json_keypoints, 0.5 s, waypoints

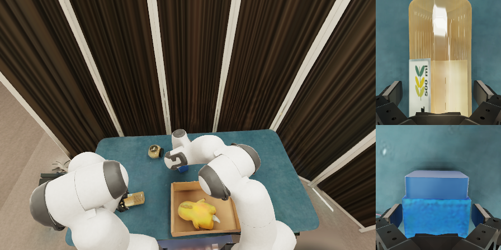R 517 66 36, 0 0 -100, -43 90 0, 85. L 278 381 28, 5 -25 -97, -98 -20 0, 85. Camera -75 12 1107, 66 1 -75, 0 -100 -1
{"right": {"points": [517.1, 66.1, 156.3, 540.1, 18.6, 36.4, 494.5, 113.1, 36.2]}, "left": {"points": [272.2, 410.7, 144.1, 226.6, 370.0, 28.3, 329.4, 391.1, 28.0]}}

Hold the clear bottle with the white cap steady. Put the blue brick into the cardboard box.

{"right": {"points": [517.3, 66.1, 156.3, 539.7, 18.5, 36.4, 494.8, 113.2, 36.2]}, "left": {"points": [269.9, 409.2, 144.9, 224.7, 368.6, 28.9, 327.5, 389.6, 28.9]}}
